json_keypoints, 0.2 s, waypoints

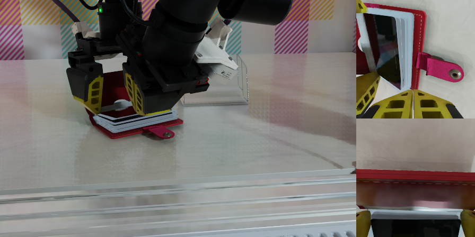R 262 45 26, -2 -3 -100, 45 -89 2, 84. L 175 27 43, 47 27 -84, -74 -40 -54, 0. Camera -373 65 197, 94 -14 -30, -14 -99 0
{"right": {"points": [263.8, 48.1, 145.5, 238.5, 91.5, 24.7, 285.2, -1.6, 26.4]}, "left": {"points": [118.5, -5.4, 143.7, 167.5, 23.0, 37.5, 182.3, 31.0, 48.3]}}

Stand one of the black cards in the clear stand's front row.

{"right": {"points": [263.6, 46.5, 150.4, 237.7, 88.6, 30.3, 282.3, -0.5, 30.7]}, "left": {"points": [118.6, -5.1, 143.7, 167.5, 23.2, 37.4, 182.2, 31.2, 48.2]}}
